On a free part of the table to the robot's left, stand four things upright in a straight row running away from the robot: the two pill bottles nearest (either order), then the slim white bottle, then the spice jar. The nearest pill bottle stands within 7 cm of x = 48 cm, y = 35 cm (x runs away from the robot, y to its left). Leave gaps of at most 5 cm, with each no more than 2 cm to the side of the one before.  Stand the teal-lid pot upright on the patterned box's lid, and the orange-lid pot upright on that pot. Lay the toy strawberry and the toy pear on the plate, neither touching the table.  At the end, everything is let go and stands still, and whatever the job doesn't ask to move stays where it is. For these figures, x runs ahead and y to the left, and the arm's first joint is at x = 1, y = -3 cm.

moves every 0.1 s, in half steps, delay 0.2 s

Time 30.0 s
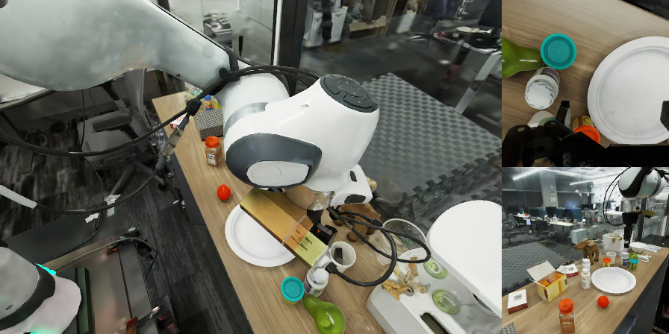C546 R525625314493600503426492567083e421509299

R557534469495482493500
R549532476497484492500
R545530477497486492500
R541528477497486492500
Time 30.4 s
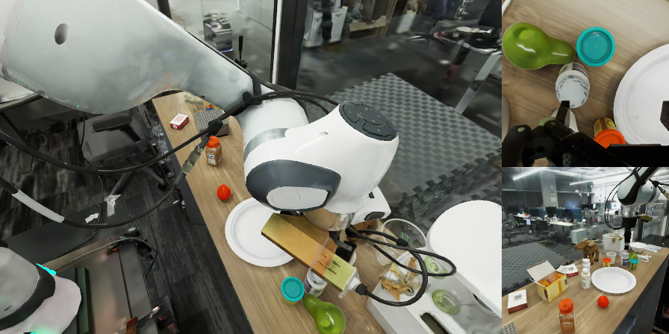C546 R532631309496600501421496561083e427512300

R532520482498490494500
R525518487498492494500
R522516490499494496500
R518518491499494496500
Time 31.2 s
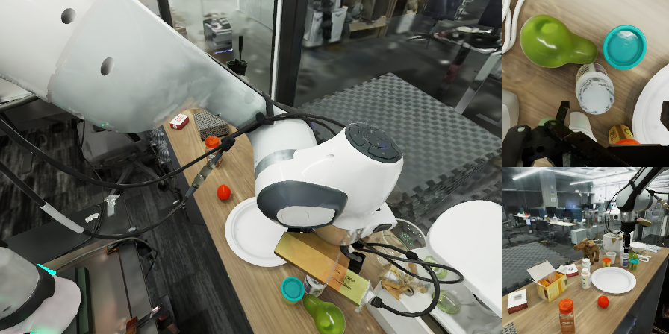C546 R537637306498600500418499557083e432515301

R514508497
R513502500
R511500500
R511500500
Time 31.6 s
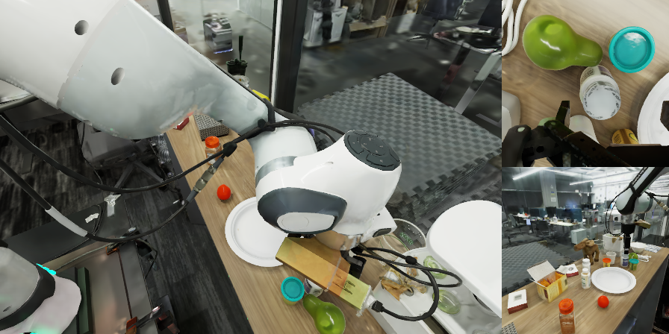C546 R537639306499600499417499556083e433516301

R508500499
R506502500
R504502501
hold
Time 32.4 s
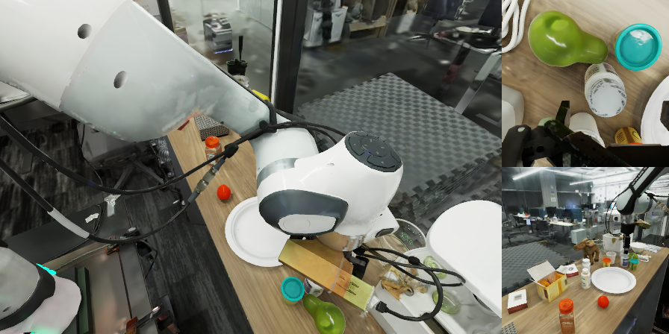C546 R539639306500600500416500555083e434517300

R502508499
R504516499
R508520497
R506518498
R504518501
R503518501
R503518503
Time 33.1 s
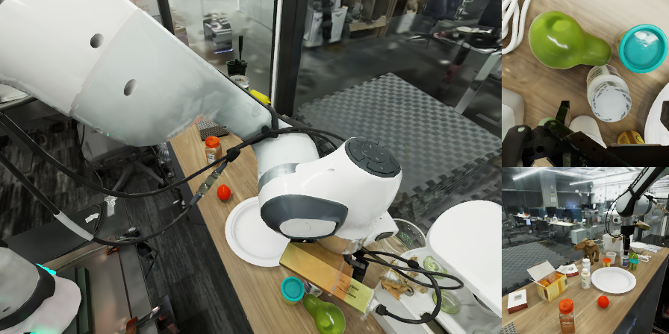C546 R539642305500600499416500555083e435518301

R501518502
R501514502
R501508502
hold
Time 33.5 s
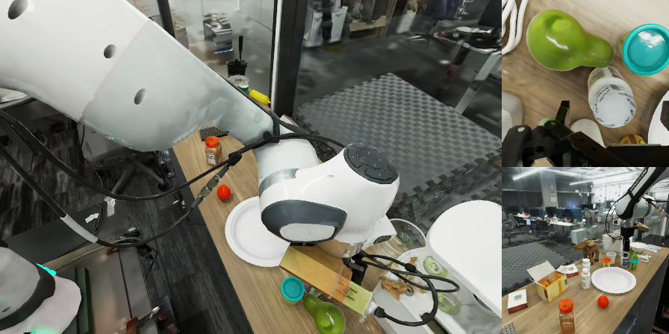C546 R539644305500600499416500555083e436519301

hold
hold
hold
hold
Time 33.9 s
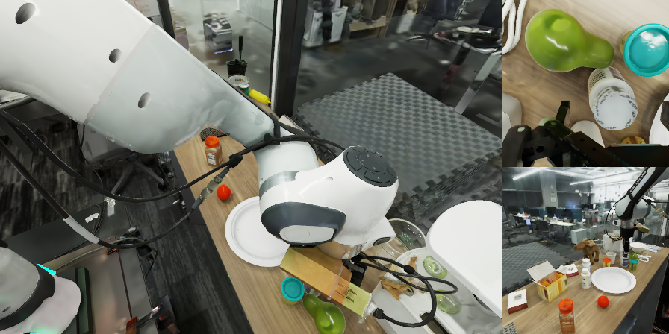C546 R540645305500600500417500555083e437519301

hold
R500500500500500500460
R500500500500500500460
R500500500500500500460
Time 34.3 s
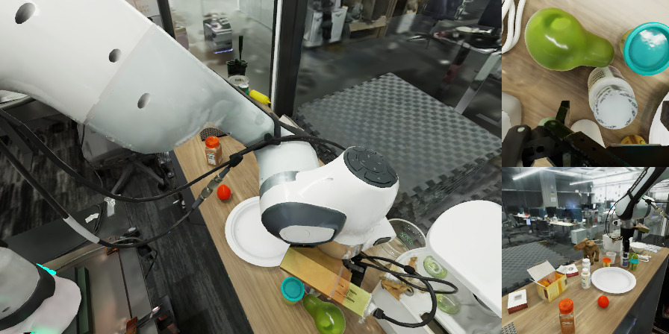C546 R540645305500600500417500555080e437519301

R500500500500500500460
R500500500500500500460
R500500500500500500460
R500500500500500500460
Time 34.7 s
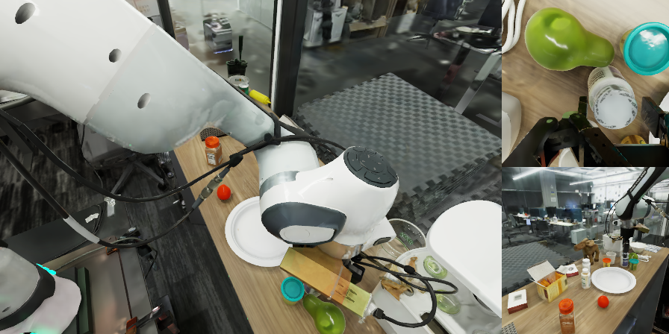C546 R540645305500600500417500555042e437519301

R498500501500500500461
R498500501500500500461
R498500501500500500461
hold
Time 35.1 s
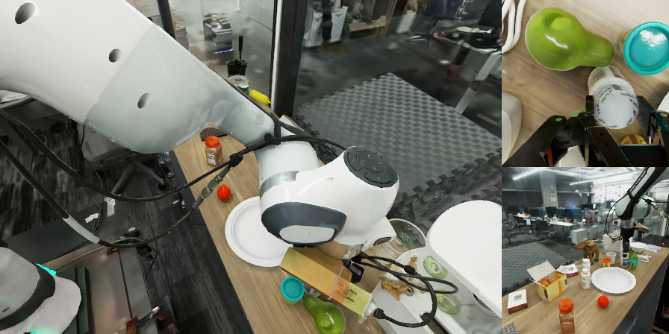C546 R540645305500600500417500555040e437519301

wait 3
R501474502
R503448503
R498406507501504502490
R486370509499508503490
R469354513499512504490
R455354516497514503490
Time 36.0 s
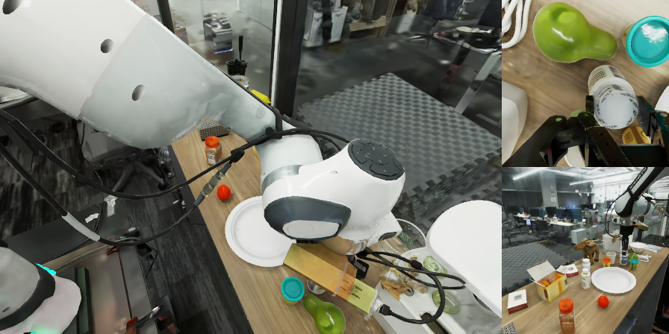C546 R542638306502600501417501555040e434517300

R441374519495514504490
R433394520493514505490
R422418524493514505490
R414432527491514505490
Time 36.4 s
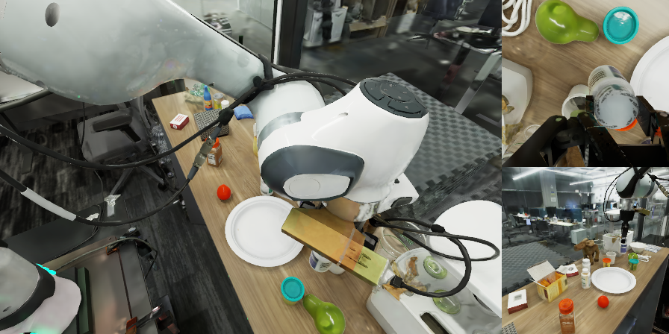C546 R539618311502600503419500559040e425511299

R405444532491514505490
R400450536493514505490
R397460539493514505490
R395468540493514505490
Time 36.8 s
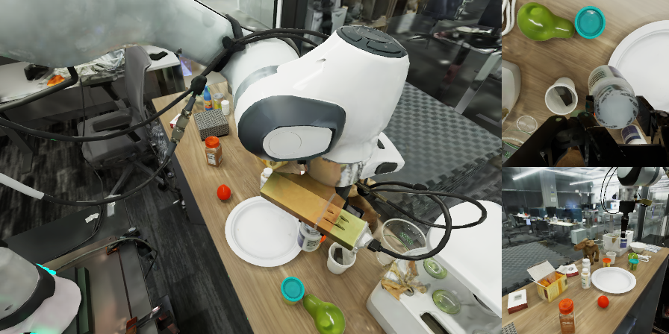C546 R530610318501600503421499562040e416507298

R396476542492514503490
R397480544492514503490
R399482543492514503490
R403484544492514501490
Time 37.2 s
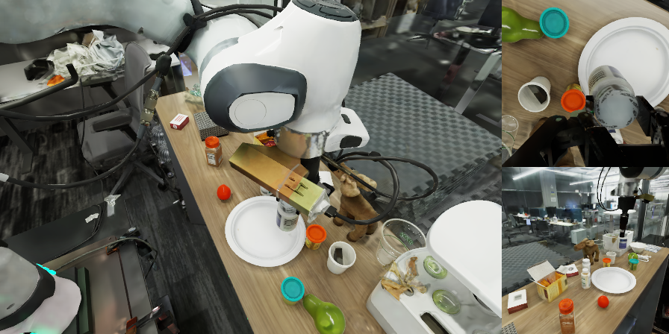C546 R519606328500600503424498565040e408504296

R408484544492514501490
R409484544494514500490
R412484545494514500490
R414484544494514500490
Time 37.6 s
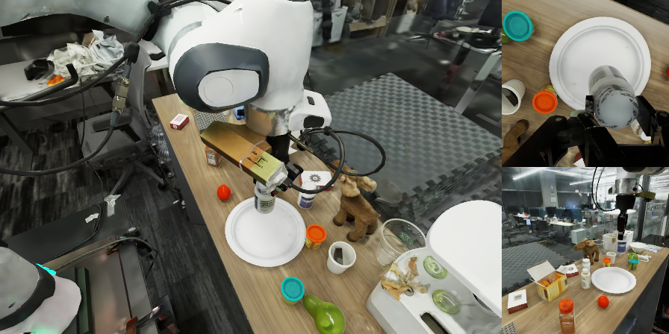C546 R508605338500600503427498568040e401502295

R417484547493514498490
R417484547493514498490
R420484548493514498490
R422484550493514498490
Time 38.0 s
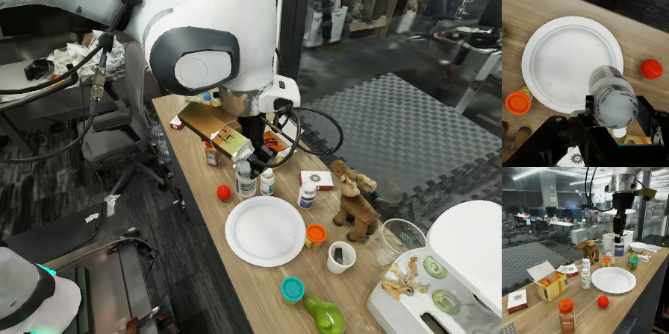C546 R498604349499600503429497571040e396501295

R424484549493514498490
R427486550494514500490
R429488551494514500490
R429490551494516500490
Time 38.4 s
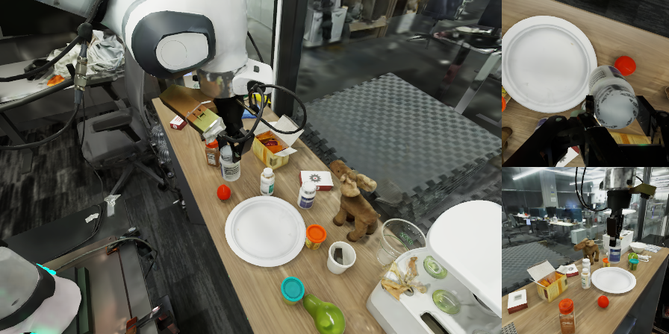C546 R488603360500600503432498573040e392501295

R430490553494516500490
R431492555494516502490
R433494556494516502490
R436496559496516501490
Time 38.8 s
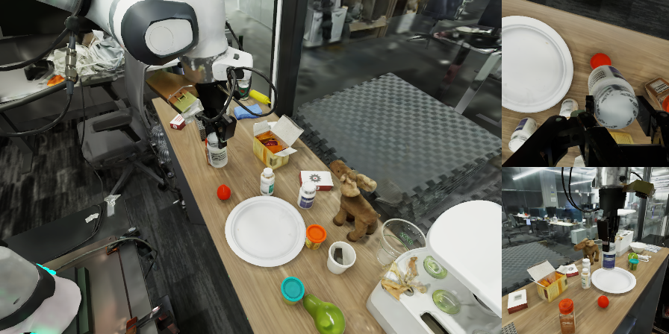C546 R480602371500600502435499576040e390500296

R438500563496516501490
R442504568496516501490
R448510572496516501490
R455514576496516501490
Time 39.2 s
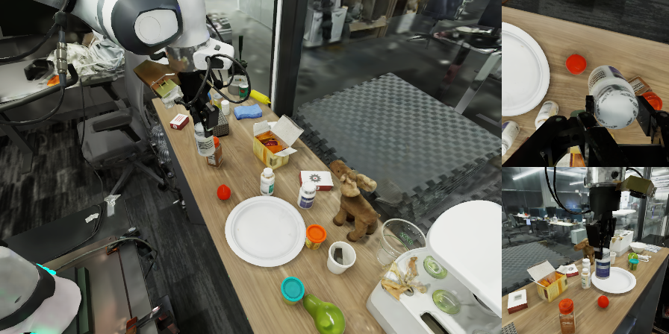C546 R470603381501600501438499578040e390501298

R461520580498516501490
R466524583498516501490
R468532582498514501490
R472536580498514501490
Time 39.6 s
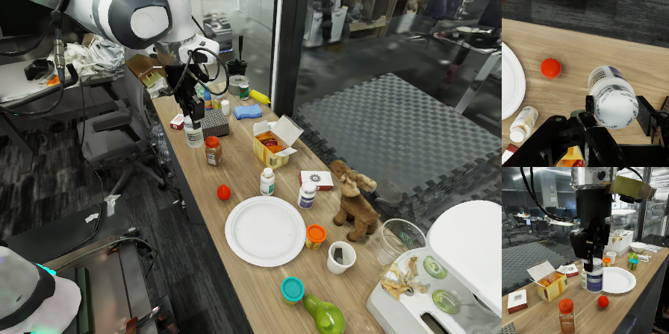C546 R462605392500600501441499581040e392501301

R475544577497514499490
R478550574497516499490
R482560568497516497490
R487566564494514496490
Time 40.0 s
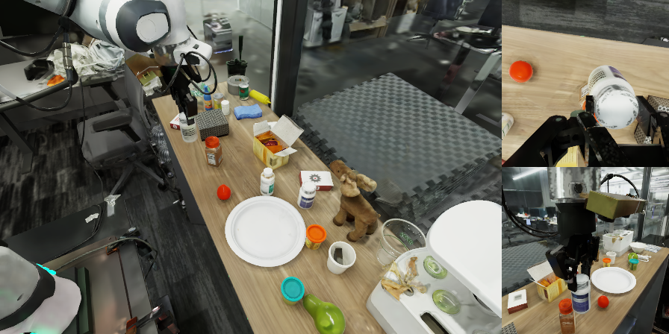C546 R456611403498600502445497583040e396503307

R491574557494514496490
R495580551494514496490
R498586541496514495490
R502584533496512495490
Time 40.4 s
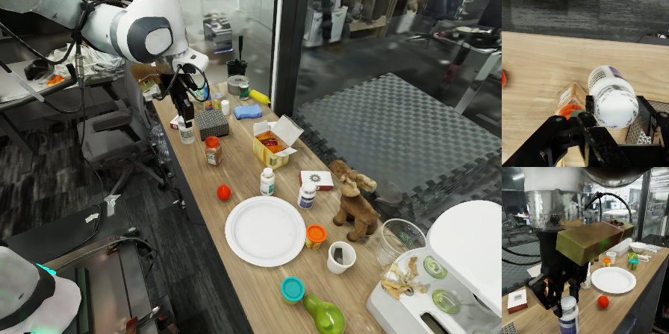C546 R452622412498600501449498586040e402505315

R504564522496510495490
R508554516496510495490
R510544511496510495490
R511540507496508495490
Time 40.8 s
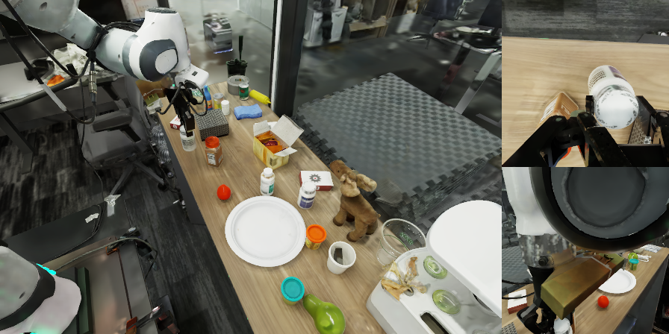C546 R450634416497600501451498587040e407509321

R510536505496508495490
R510528505495506493490
R511524502495506493490
R511520502495506493490
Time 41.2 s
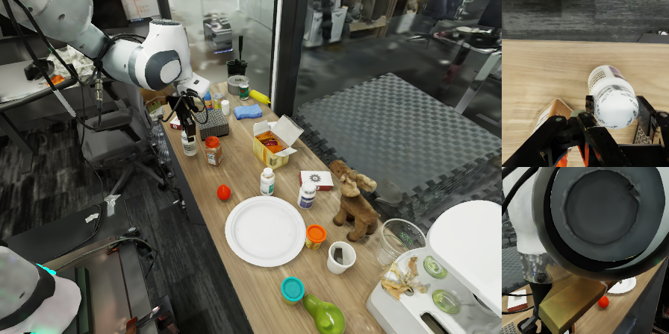C546 R450639416497600501453497588040e410511323

R511520500497506492490
R511520500497504492490
R511522500495504493490
R509520497496504495490
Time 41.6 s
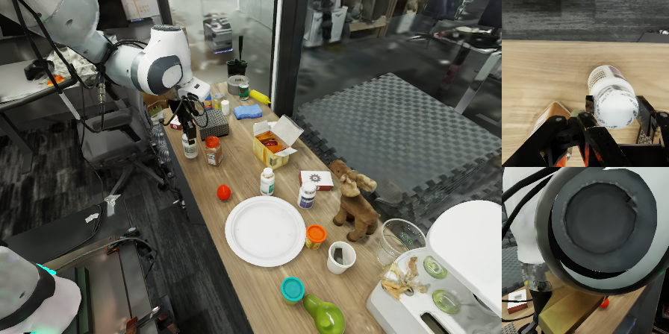C546 R450642417497600502453497588040e411512325

R509514497496506495490
R510508498496506495490
R510504498495504493490
R510502498495504493490
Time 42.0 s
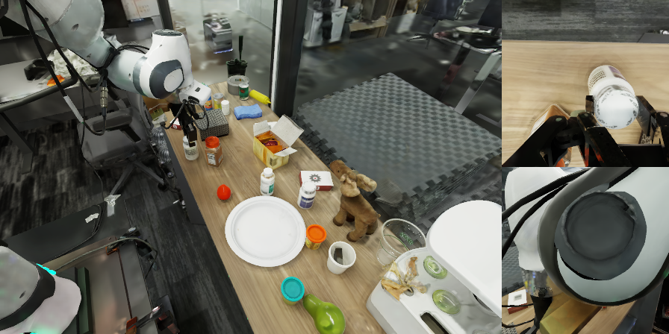C546 R450644417497600501453497588040e412513326

R510500498495504493490
R508500499496504495490
R506500498
R504502499
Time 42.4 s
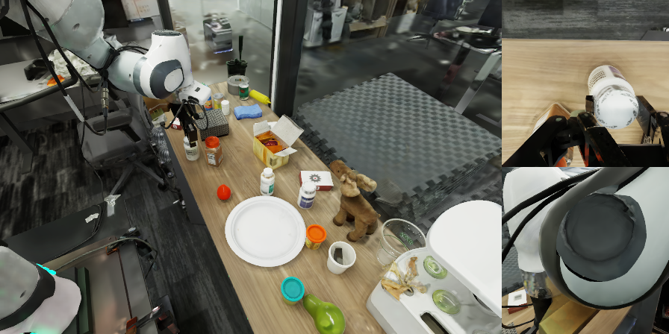C546 R451644417499600500454499589040e412513326

hold
hold
hold
R499500496
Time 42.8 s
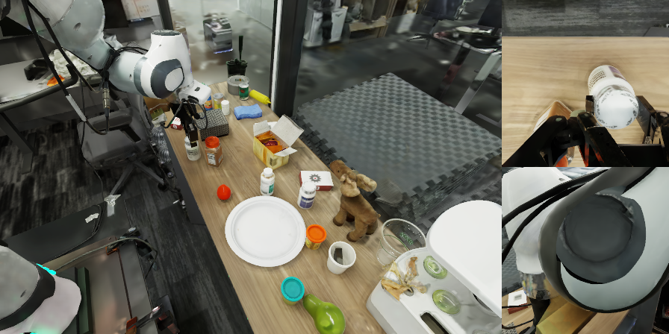C546 R452644417500600500455500589040e412513327

R499500496
R499500496
R499500496
hold
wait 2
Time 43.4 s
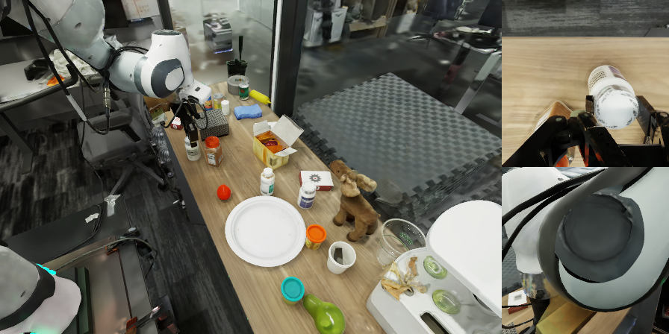C546 R452644417500600499455500589040e412513327

R497500499500500500540
R497500499500500500540
R497500499500500500540
R498500501502500499536
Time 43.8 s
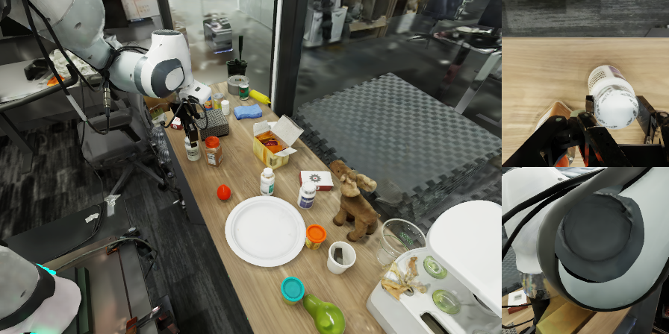C546 R452645417500600499455501589047e412513327

R498500501502500499527
R498500501502500499518
R498500501502500499509
hold
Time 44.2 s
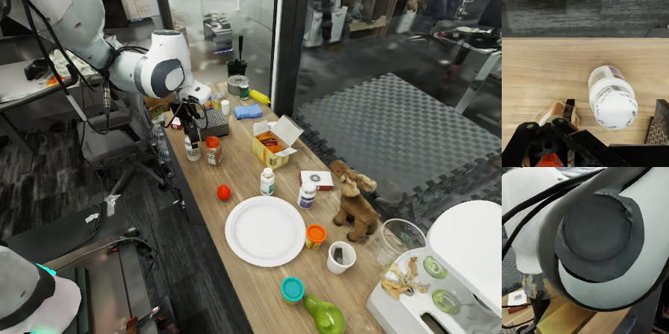C546 R452645417500600499455501589083e412513327

hold
hold
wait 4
R501480497500508500500
R503462497500516500500
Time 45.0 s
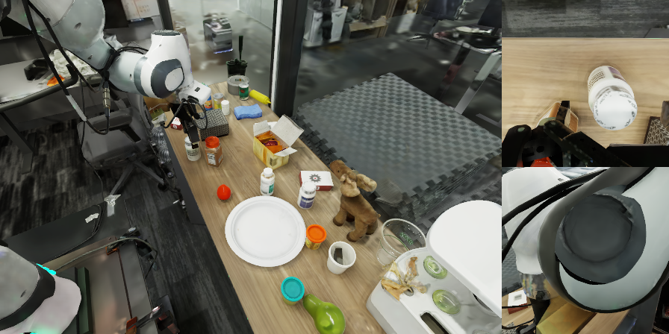C546 R452645417500600500455500589083e411513327

R514446493500528500500
R523436487498538501500
R534438477497544503500
R541442472498548505500
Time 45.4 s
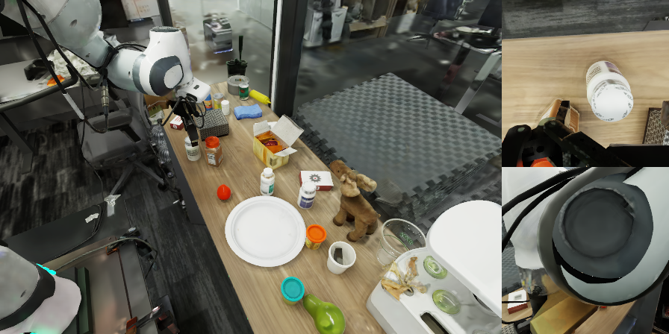C546 R453641417502600501465500594083e410512325

R545448473498550505500
R548454474498550507500
R548460474498550507500
R549466476498550507500
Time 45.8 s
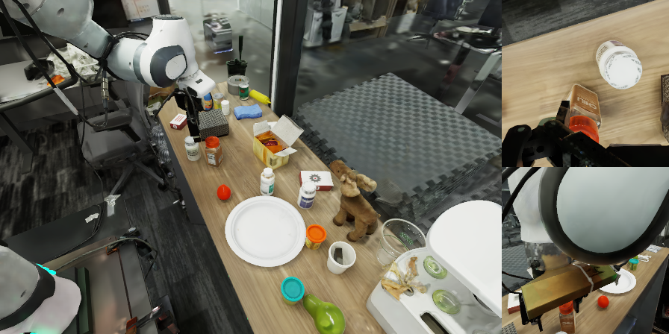C546 R461634414503600501488499599083e409510322

R534474481496538508500
R529480485496532508500
R523486487497530510500
R523488487499528509500
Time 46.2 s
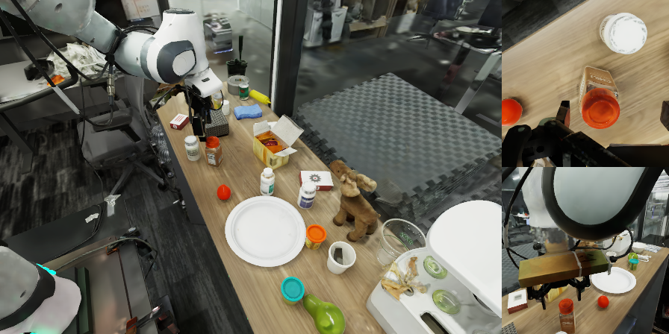C546 R468631411503600501508499600083e409509321

R522490490499524509500
R516498492498518507500
R509504497498514507500
R506510500498510507500
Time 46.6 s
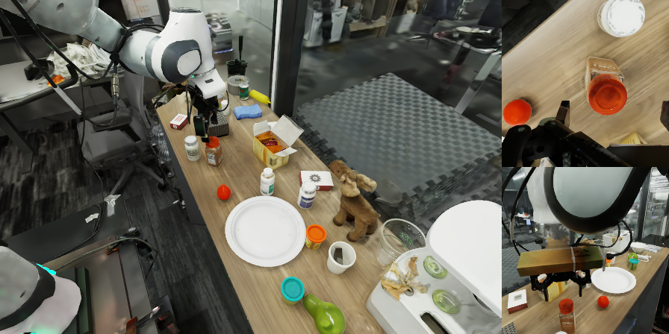C546 R472630409503600501520498598083e410510320

R506514500498510507500
R508518499498508507500
R507514502498506507500
R506510504498504507500
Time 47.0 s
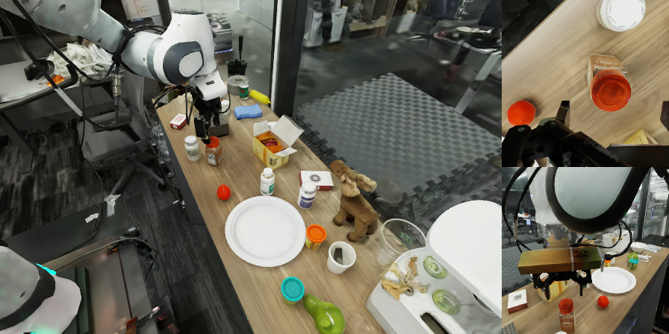C546 R472631408503600500524499597083e410510320

R505504507500504506500
R505502509500502506500
R505500509500502506500
R505500509500502506500
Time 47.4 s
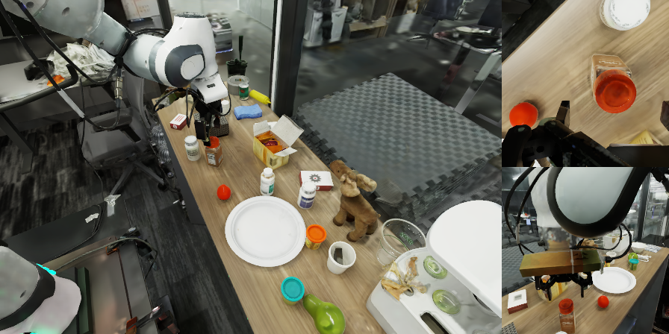C546 R472632407502600500525500597083e411510321

R505500507
R501502504
hold
hold
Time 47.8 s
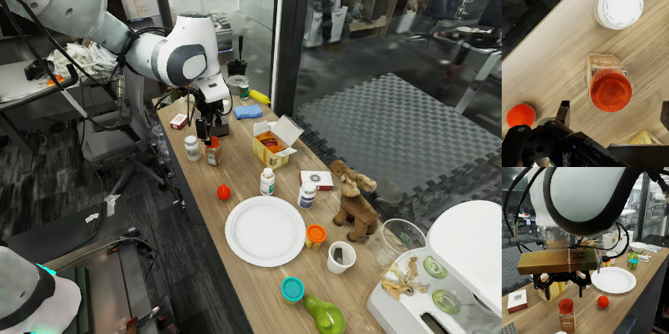C546 R473632408501600500527499596083e412511322

hold
hold
hold
hold
